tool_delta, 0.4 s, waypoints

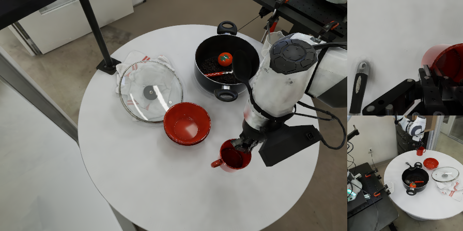R 206 611 197, 5 99 -14, -91 -1 -42, 7. Camera 758, 0 90 45, 100 1 0

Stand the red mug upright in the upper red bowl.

R325555452495502496493
